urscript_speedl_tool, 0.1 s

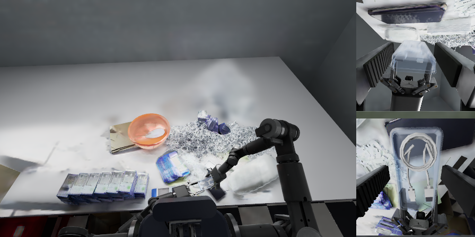R 198 1187 498, -25 97 6, 32 14 -94, 73. L 143 1199 475, 90 24 37, -39 2 92, 58. Camera 1280, -1 74 67, 100 1 0

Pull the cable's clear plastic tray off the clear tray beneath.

speedl(in_tool([0.002, 0.002, 0.009, 0.09, -0.01, -0.05]), a=5) # right
rq_move(1) # right
speedl(in_tool([0.000, 0.000, 0.000, 0.00, 0.00, 0.00]), a=5) # left
rq_move(113) # left
